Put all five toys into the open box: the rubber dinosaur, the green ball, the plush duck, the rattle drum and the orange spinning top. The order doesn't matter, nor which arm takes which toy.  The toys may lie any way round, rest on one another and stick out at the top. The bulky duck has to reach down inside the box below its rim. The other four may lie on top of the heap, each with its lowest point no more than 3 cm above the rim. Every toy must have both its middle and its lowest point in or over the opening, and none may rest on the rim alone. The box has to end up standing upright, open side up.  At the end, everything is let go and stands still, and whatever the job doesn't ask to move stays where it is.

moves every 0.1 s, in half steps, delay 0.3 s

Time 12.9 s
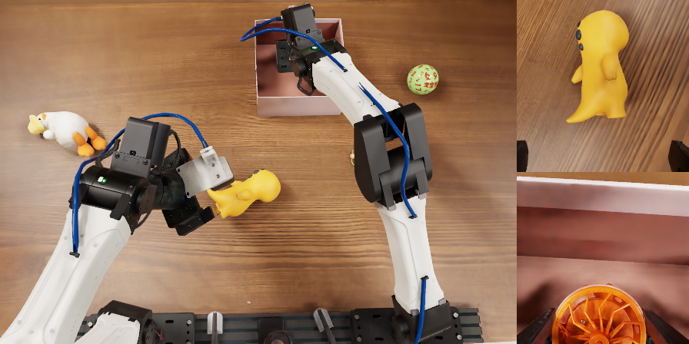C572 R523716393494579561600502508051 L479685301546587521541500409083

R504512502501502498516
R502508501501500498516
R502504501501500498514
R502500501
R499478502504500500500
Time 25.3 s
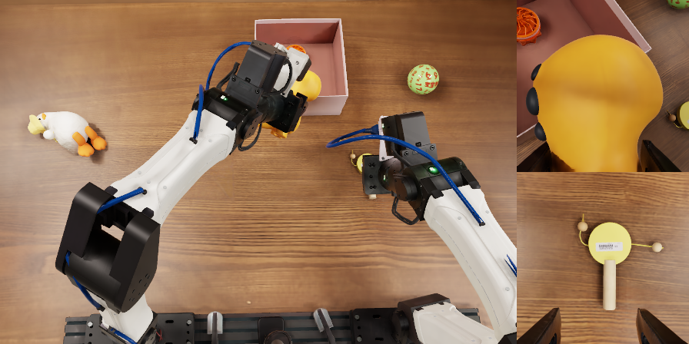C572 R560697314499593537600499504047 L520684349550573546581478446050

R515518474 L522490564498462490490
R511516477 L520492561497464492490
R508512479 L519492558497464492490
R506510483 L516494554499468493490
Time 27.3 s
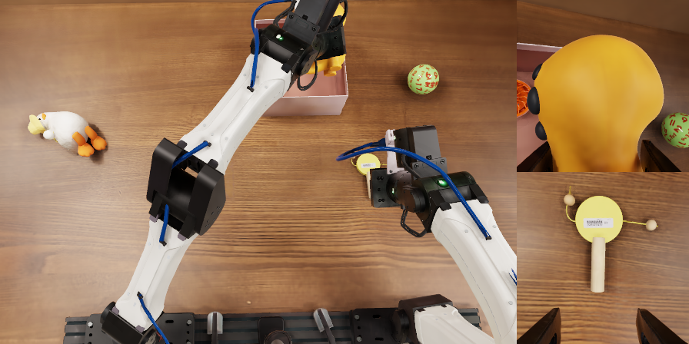C572 R563700309498594535600500506047 L536680379540569560590457491050

L496504509505492504490
L495504506505494504490
L495504506505494504490
L495506506505494504490
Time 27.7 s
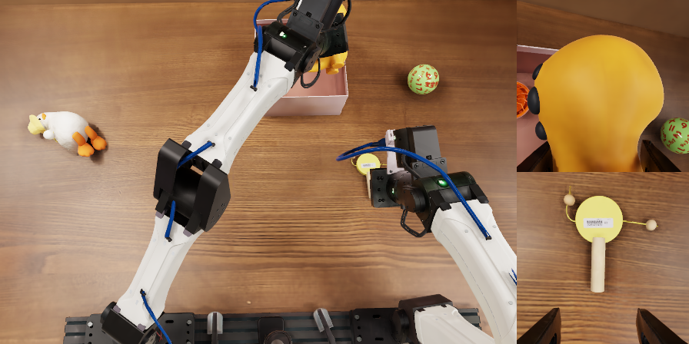C572 R563700309498594535600500506047 L536680380539569561590456493050

L494508504502494505490
L496510500500496504490
L496510498
L498510499
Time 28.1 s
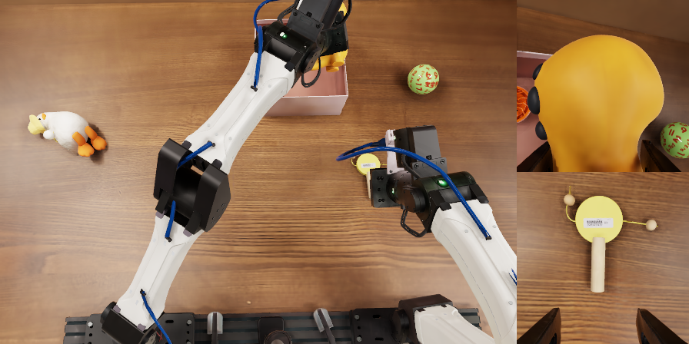C572 R563700309498594535600500506047 L536679381537568563590457493050

L498508499
L500504500
L501504498
L501504498
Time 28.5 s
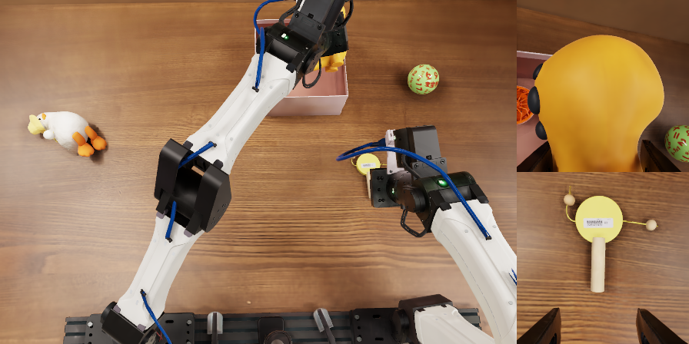C572 R563700309498594535600500506047 L536679381536568564591458494050

L501504498
L501504498
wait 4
L500526500
L502550501
L499564497
L500550500
L500538500
L499530502
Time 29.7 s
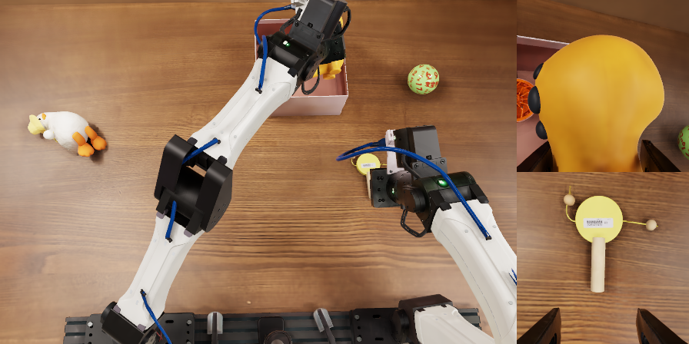C572 R563700309498594535600500506047 L536689381535570562591459495050

L499526502
L501524503
L501522503
L500524504
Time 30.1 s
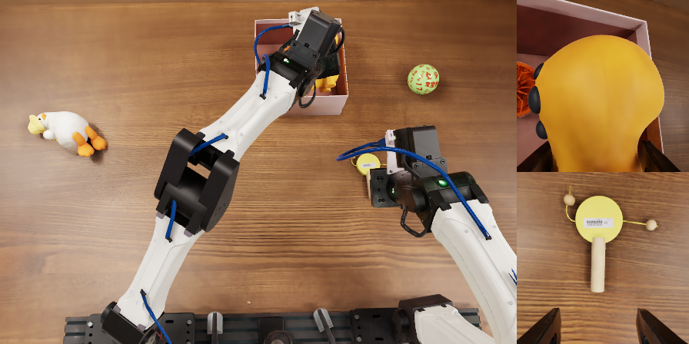C572 R563700309498594535600500506047 L536702380535570562591459495050

L501528503
L501528503
L499526502
L499520502
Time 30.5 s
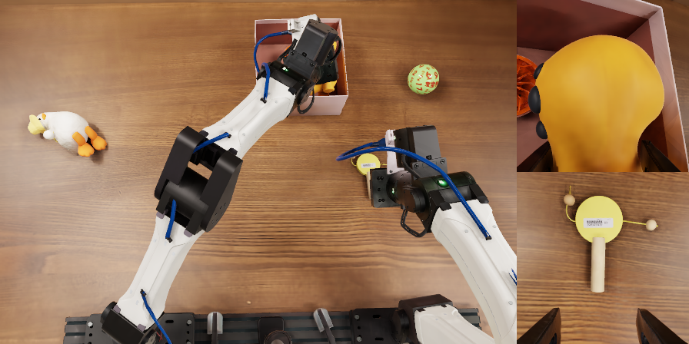C572 R563700309498594535600500506047 L536705381535569563591458495050

L501512503
L500504504
hold
hold
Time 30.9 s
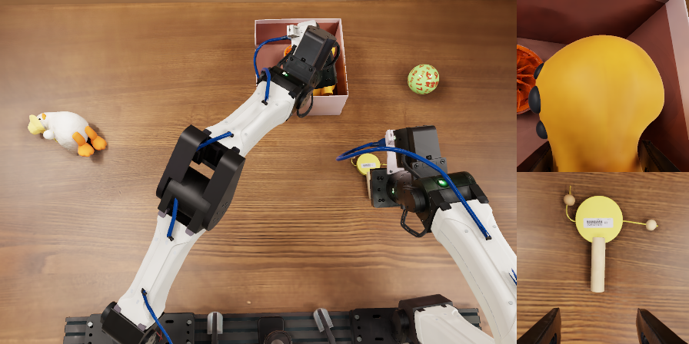C572 R563700309498594535600500506047 L536709380535569563591459495049

hold
L500500504
L501500503501500498522
L499500502500500500522
L499500502500500500518
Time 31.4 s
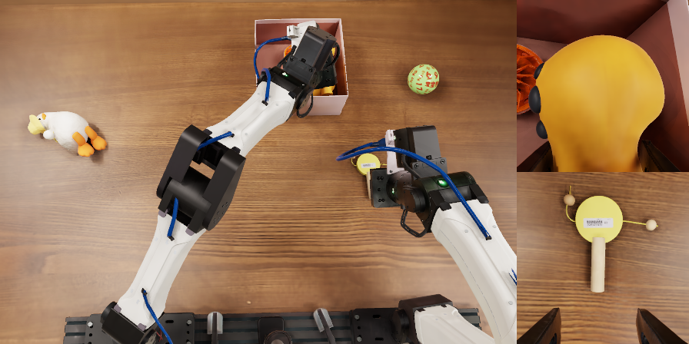C572 R563700309498594535600500506047 L536709381535569563591458495049

L497500501
L499476502504500497500
L500450504507500495500
L496422498509500495500
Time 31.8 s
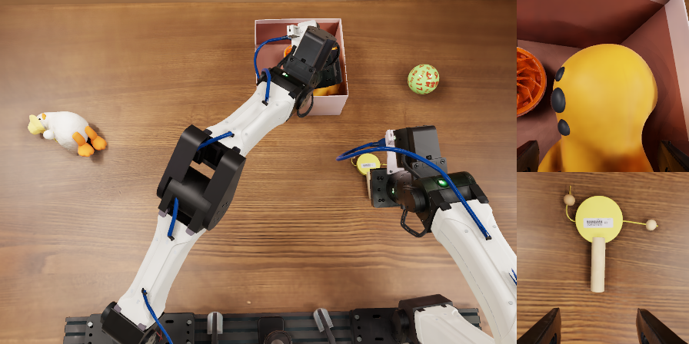C572 R563700309498594535600500506047 L536709381536569564591458495070

L493392492510500494500
L475362474511500492500
L460334463513500491500
L471354473513500491525
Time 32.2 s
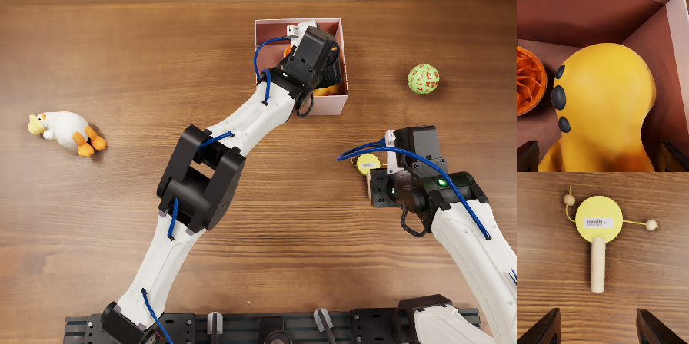C572 R563700309498594535600500506047 L535709380535570563591459495070

L459364465512500493525
L438386450508500497512
L419386438
L413366440509500495500
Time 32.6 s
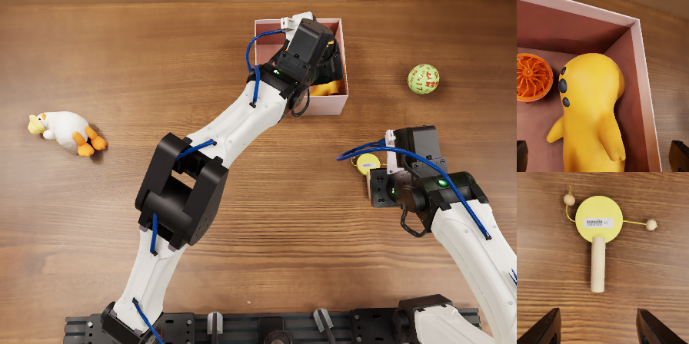C572 R563700309498594535600500506047 L532694375537567565590457493089

L413356440512502494500
L416360435512502494500
L418372431511504496500
L419380430510504498500
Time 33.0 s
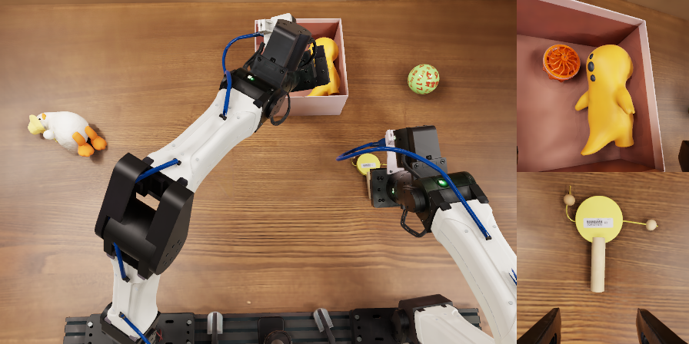C572 R563700309498594535600500506047 L518680364536568564590457495095

L427392436508504497500
L434400444510504498500
L458428462508504497500
L478454476507504499500
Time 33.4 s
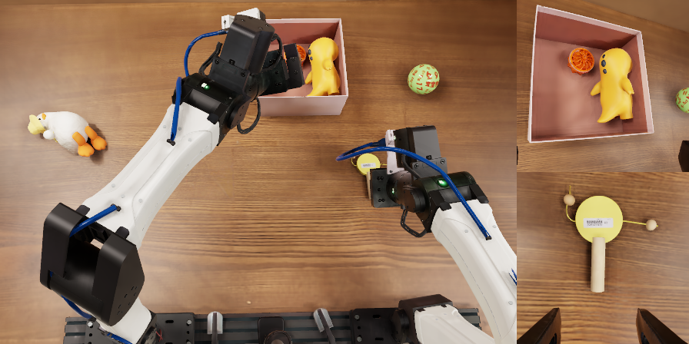C572 R563700309498594535600500506047 L505664353536567565590456496095

L492474485504504500500
L493478488504504500500
L492478489504504500500
L492478489504504500500
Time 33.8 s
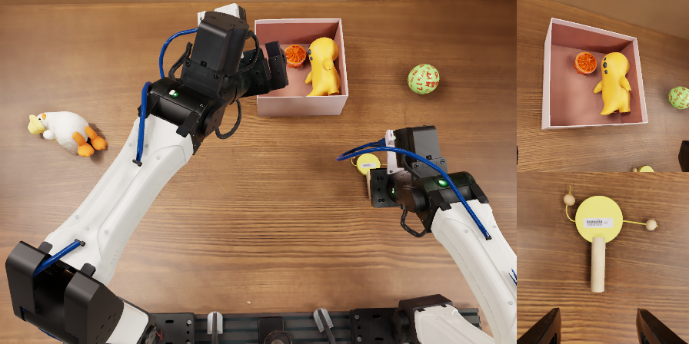C572 R563700309498594535600500506047 L501658350537565566589455495095

L492478489
L493478492
L495486496
hold
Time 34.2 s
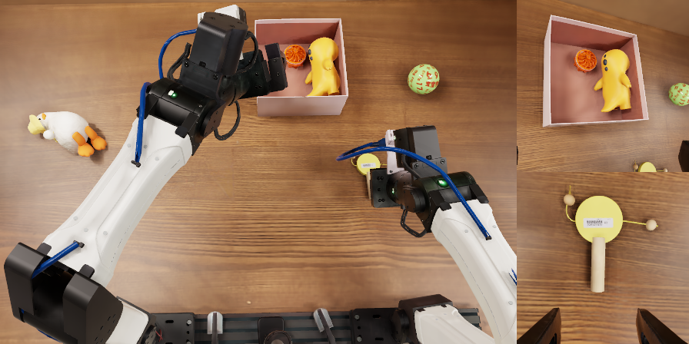C572 R563700309498594535600500506047 L501657349538565566589456493095

L499504502
hold
hold
hold
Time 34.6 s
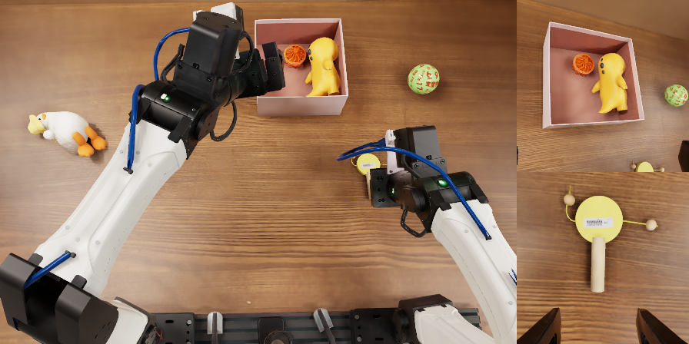C572 R563700309498594535600500506047 L500655349538564567589455492095

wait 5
R497516510
R498530519500502500500
R498544521
R498550517494502499500
R499548515
R499546515497504501500
R501544512
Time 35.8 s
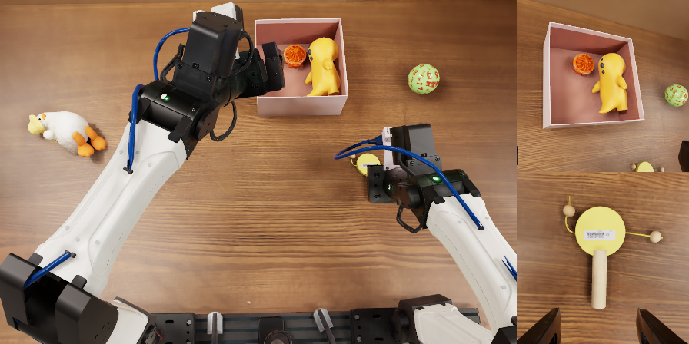C572 R562705313498593536600500506047 L500655349538564567589455492095

R500542509
R502540505
R501538503
R501528498
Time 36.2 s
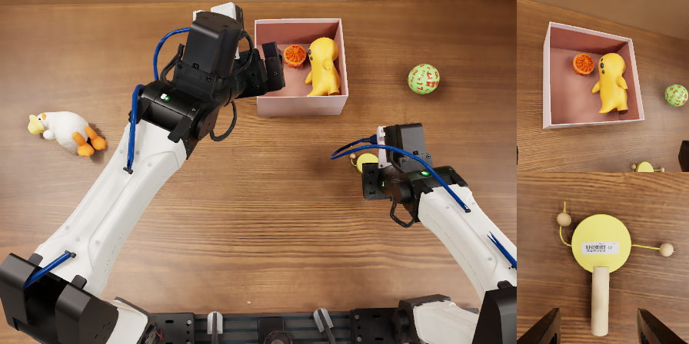C572 R562711316498593536600500505047 L500655349538564567589455492095

R501524498
R502524501
R500522500
R501524498
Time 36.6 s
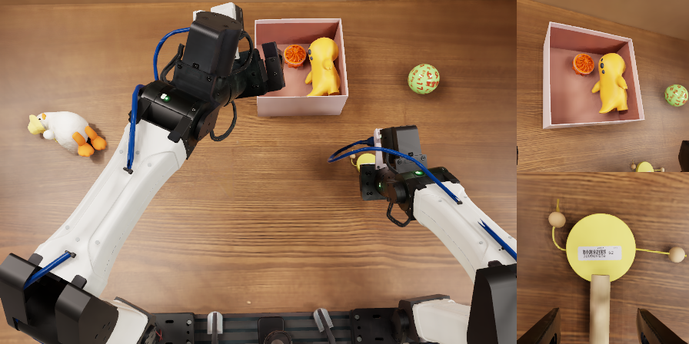C572 R562715316498593535600500505047 L500655349538564567589455492095

R500522500
R500524500
R501524498
R501518498
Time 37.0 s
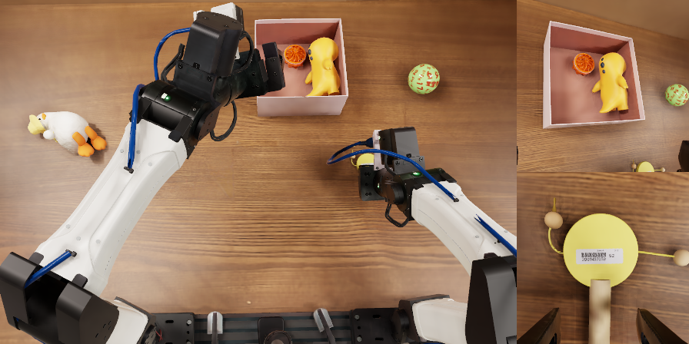C572 R562718317498593536600500505047 L500655349538564567589456492095

R501514498
R501510498
R501510498
R501510498
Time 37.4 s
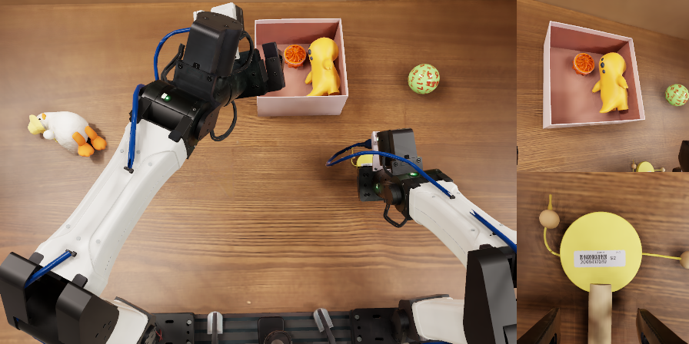C572 R562719317498594535600500505047 L500655349538564567589456492095

R501508498
R501506498
R501504498
hold
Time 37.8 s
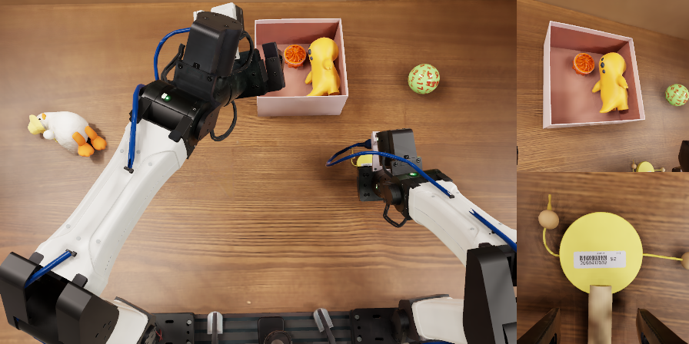C572 R562720317498594535600500505047 L500655349538564567589456492095

hold
hold
hold
R500500500500500500460
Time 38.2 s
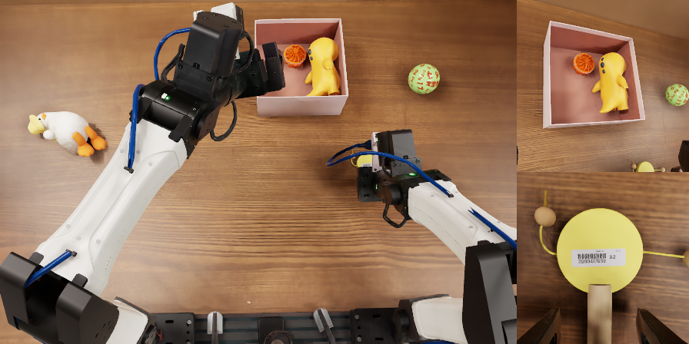C572 R562721317498594534600500504047 L500655349538564567589456492095

R500500500500500500460
R500500500500500500477
R500500500500500500487
R500500500500500500487
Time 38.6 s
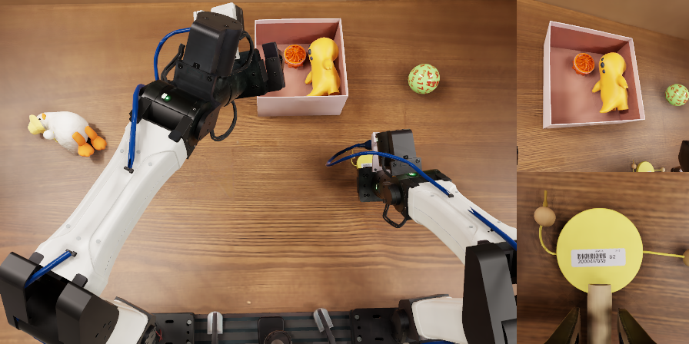C572 R562721317498594534600500504013 L500655349538564567589456492095

R500500500500500500487
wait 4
R499478506506500501490 L479506497497492501500
R498456513513500502490 L458514495494484504500
R496426518513498502490 L435522491490476506500
R493404523513498502490 L420526486489470508500
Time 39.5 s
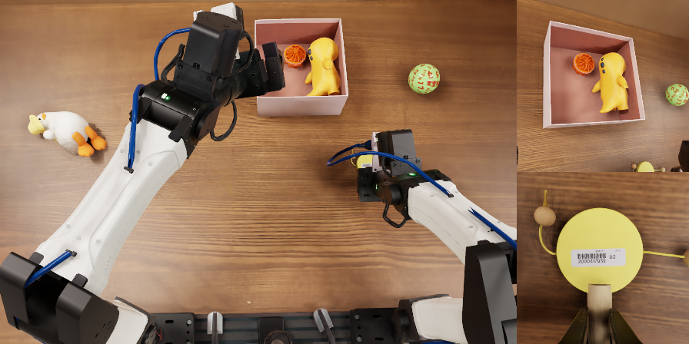C572 R562721317498594534600500504013 L500655349538564567589455492095

R490396535514498502490 L421518484492470507500
R478398563519496502490 L421506484495468506500
R472410576517494502490 L420502481495468506500
R467418582514492502490 L420504481494470508500
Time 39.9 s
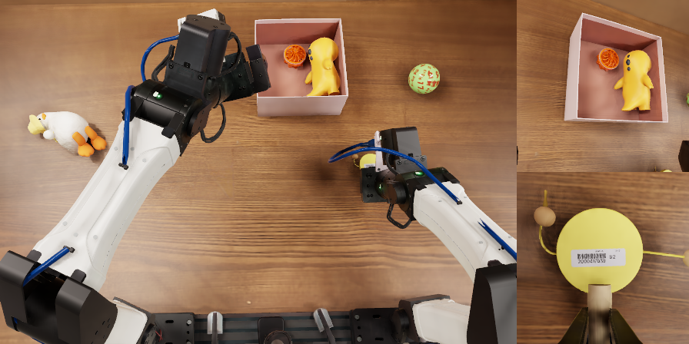C572 R562712316498594534600500504013 L490662349527571565591459507095

R461438581508490502490 L420506481494470508500
R456450581506488501490 L425506481496470509500
R453454584507488499490 L425506481497470507500
R465462559507490499490 L446498483499478506500
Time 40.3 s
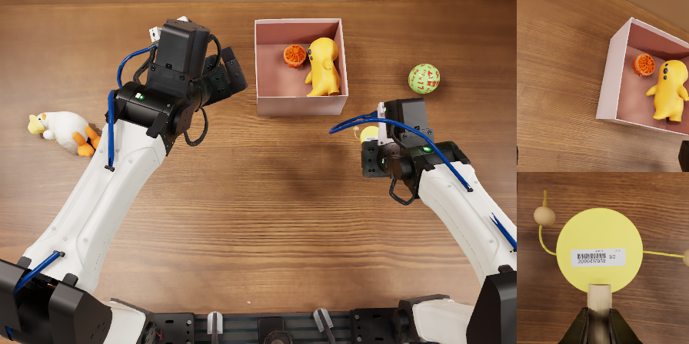C572 R560701328497592539600501505013 L479665347515576564590463523095

R462460560509490500490 L446498483497480505500
R459460567506488501490 L444500482497478507500
R449456582508486502490 L434504481497474507500
R459464558507488499490 L450500485499480506500
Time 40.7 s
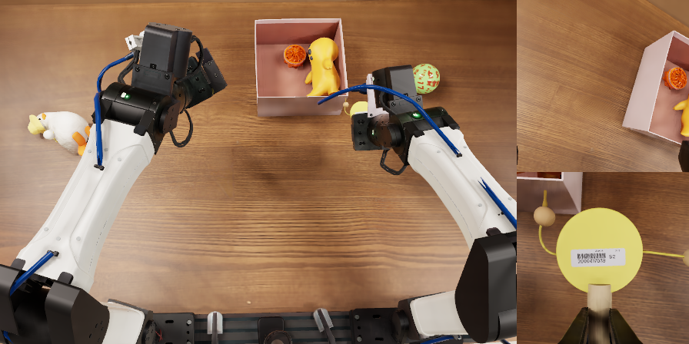C572 R555698338496592540600501508013 L470668347506579562588467534095

R458464555507488499490 L451502483497482507500
R452464563507486499490 L447502481497480507500
R444460579509484500490 L438506481496476509500
R456468554507486499490 L454502485497482507500
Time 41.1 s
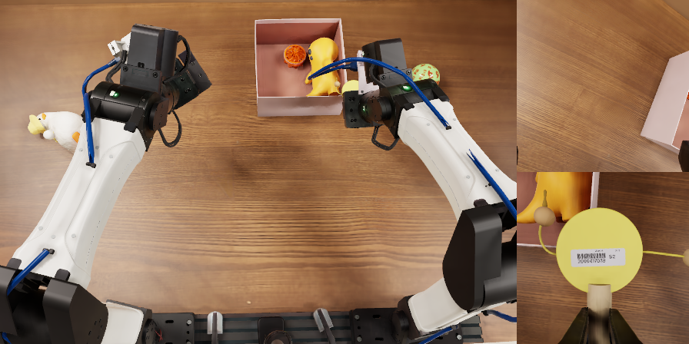C572 R551695347495591541599501510013 L462670346498581559585470544095

R452470553507486499490 L455506483497482507500
R444468560507484499490 L450508485495482506500
R433466574509482500490 L442514483494478508500
R447474550507484499490 L456512485494482508500
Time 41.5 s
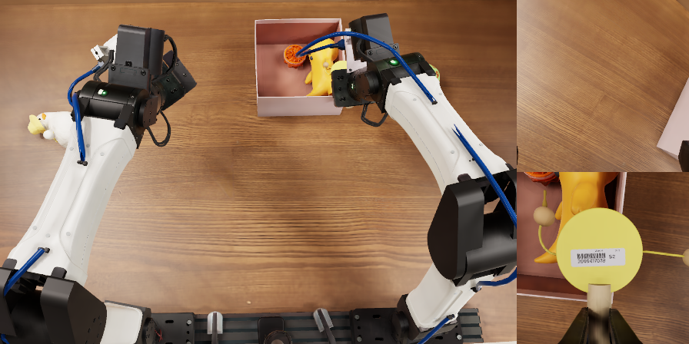C572 R546692357493590542599501513013 L455671345491582556581473552095

R445476549507484499490 L460514485494484508500
R437476552507484499490 L456520485492482507500
R423476567509482500490 L447524485489480508500
R440482542506484501490 L460522487489484508500
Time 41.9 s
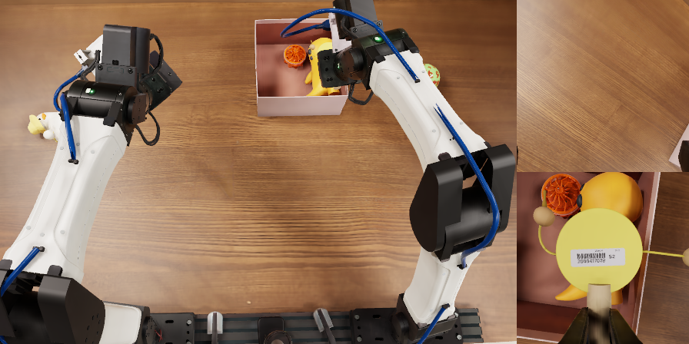C572 R539690366492590543599501517013 L449671344485583554577475559095

R438488541506482501490 L461518488492484507500
R431490542507482499490 L458514491494484508500
R420492550509480500490 L452514490494482508500
R421520540506480501490 L448516488491480509500
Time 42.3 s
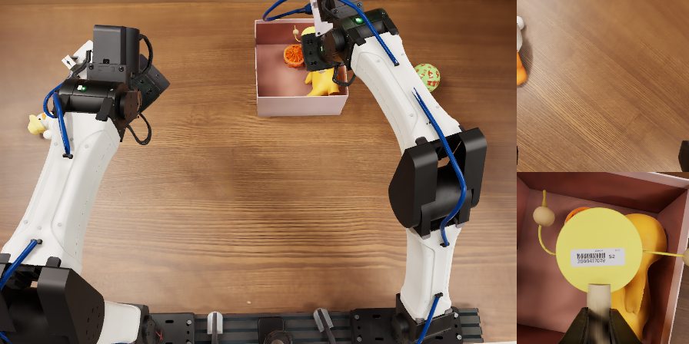C572 R532690375489589544598501522013 L443674342480585549572479566095

R431540533506482501490 L445516489491478509500
R448534524504486500490 L455510492494482508500
R463542513504488500490 L453506495496482509500
R469544509506490501490 L452502494496480509500
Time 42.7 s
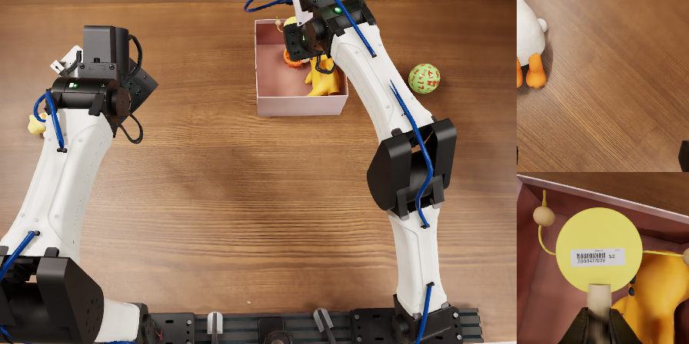C572 R522694383486588546596500527013 L435678341473587542566485574095

R475552497504490500490 L446502496495480511500
R479560488499490497490 L445502498495480511500
R480546486499490497490 L450500498495480511500
R478532491501490498490 L453498497497480510500
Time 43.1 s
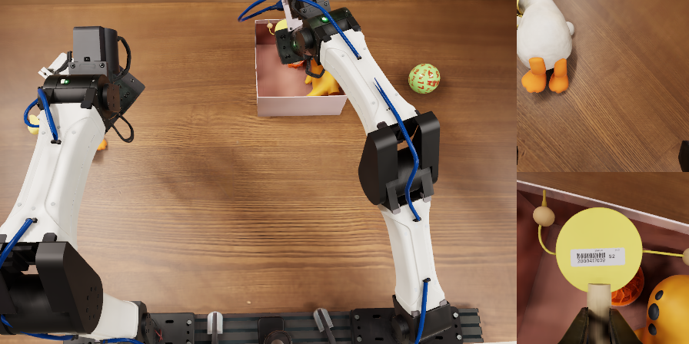C572 R520702387485586548596501528013 L429680340469588536560489579095

R478528491498490499490 L456496499497482510500
R478524491498492499490 L457496497497484510500
R478520491498492499490 L461496499497486510500
R478518490498492499490 L465496499498488508500
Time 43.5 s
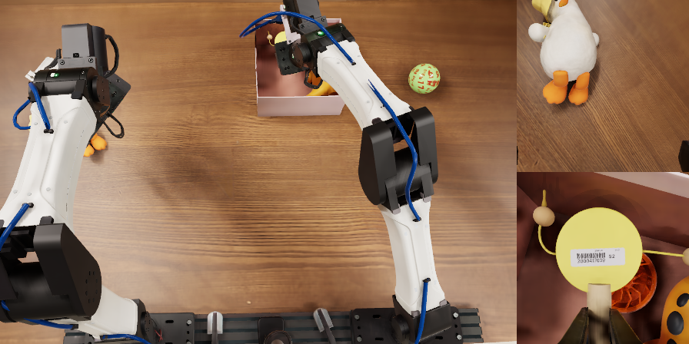C572 R520710386485587548596500529013 L422683339463588529552494585095

R478516490498492499490 L470494499498488508500
R478512490498492499490 L472494498498490508500
R478510490498492499490 L474492499498490508500
R478508491498492499490 L476492499498490508500
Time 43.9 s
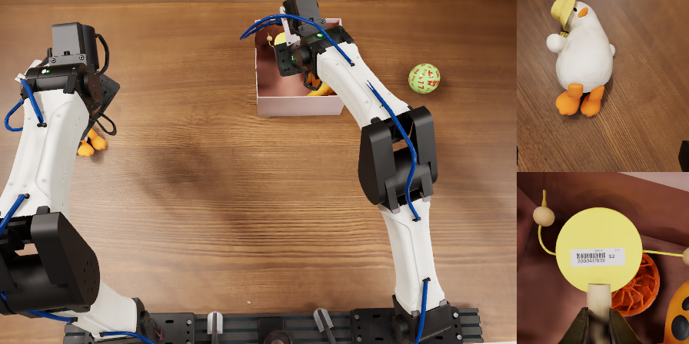C572 R520712386485586548596500529013 L417684338460588525547497588095

R481508493498492499521 L479490501501492507500
R487506494498494499521 L486490502501494507500
R496500498501496498516 L488490501501496507500
R500494500 L490490502502498505500
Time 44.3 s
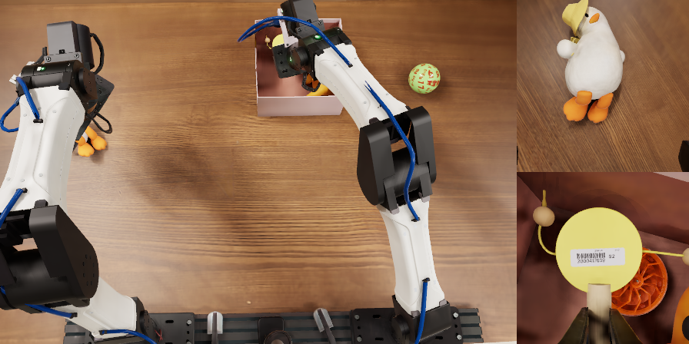C572 R518713385484587547595500531017 L415685338458588522544498590095

R500470504506500501500 L490490502502498505500
R499446506509500504500 L492490503502498505500
R501418503511500505500 L492490503
R501390498513500504500 L495492502
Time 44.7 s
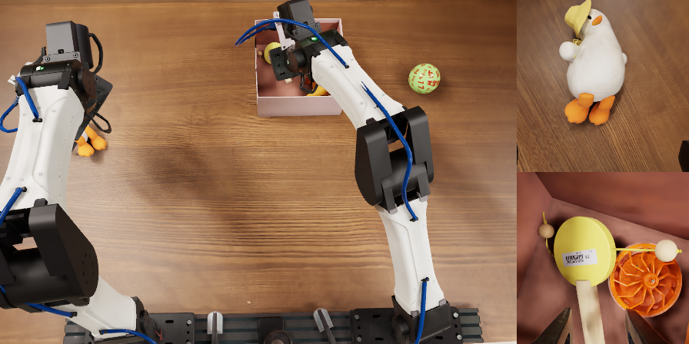C572 R517713385484587547595500532033 L414685338458588522543499590095

R502386501513500504500 L497494501
R506364496517500506500
R512354488517502506500
R513360486517502506500
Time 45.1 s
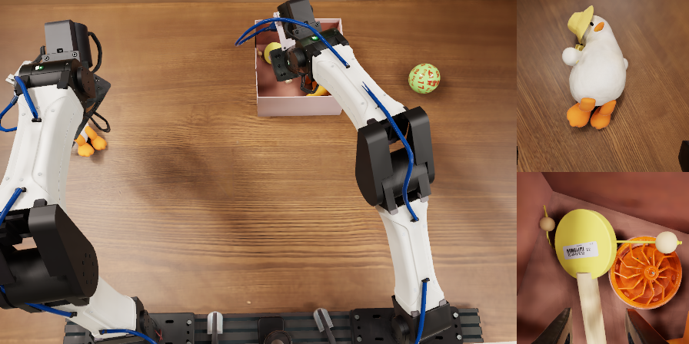C572 R518711383484588545594500533033 L413684338456587522543499590095

R525368472515502505540
R538386458511502505540
R545398448507502503540
R548398447507502503523
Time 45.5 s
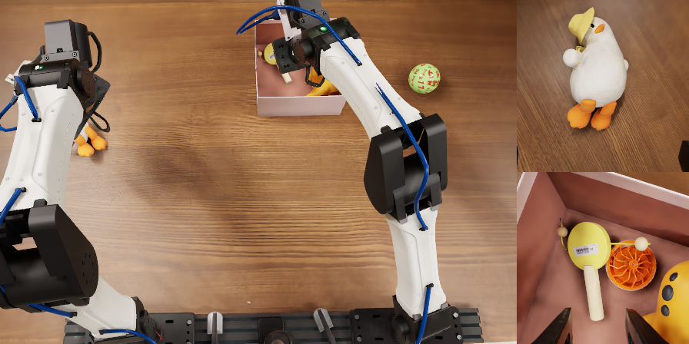C572 R519697381483585549594500533055 L413684338456587522543499591095

R551400454508502502510
R552406461510504503500
R547416467510504503500
R535436477507502503500
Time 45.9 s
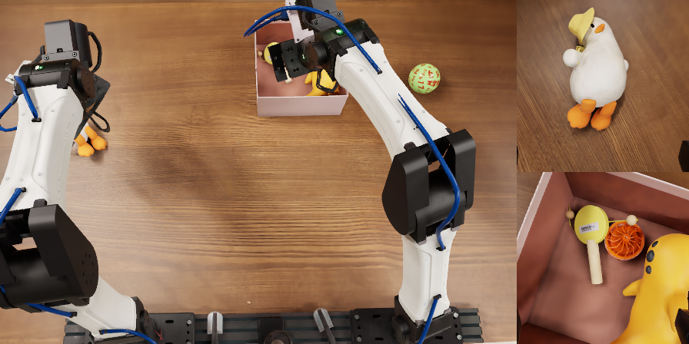C572 R522689373482586548594500534094 L413684338456587522543499591095

R532442480507502503500
R530446479505502503500
R531444477505504503500
R528438483510504503500
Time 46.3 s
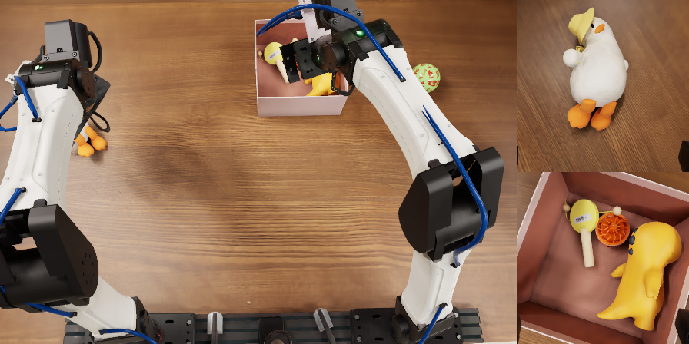C572 R527682368482585549594500534094 L413684338456587522542499591095

R528440483510504503500
R528444483507504503500
R530446484507504503500
R529448485507504503500
